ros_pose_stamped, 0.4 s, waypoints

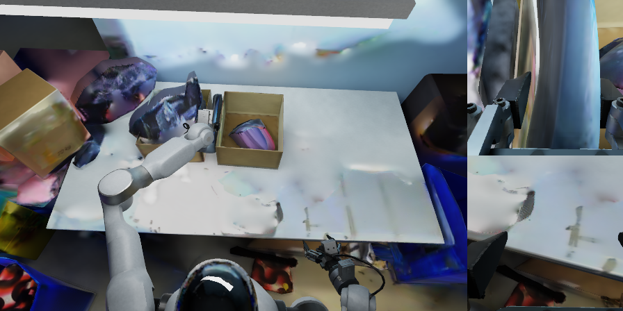R 293 -334 179, 77 22 -60, 27 -96 -1, 98. L 794 123 221, 71 -4 -70, -6 -100 0, 48. Camera 27 -26 1308, 48 3 -88, 6 -100 0
right_pose: {position: {x: 0.2929, y: -0.3340, z: 0.1793}, orientation: {x: -0.887, y: -0.121, z: -0.441, w: 0.066}}
right_gripper: {position: 0.0984}
left_pose: {position: {x: 0.7945, y: 0.1226, z: 0.2206}, orientation: {x: 0.923, y: -0.026, z: 0.385, w: 0.010}}
left_gripper: {position: 0.0476}

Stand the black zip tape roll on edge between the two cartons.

left_pose: {position: {x: 0.7983, y: 0.1249, z: 0.2106}, orientation: {x: 0.922, y: -0.022, z: 0.387, w: 0.010}}
left_gripper: {position: 0.0046}
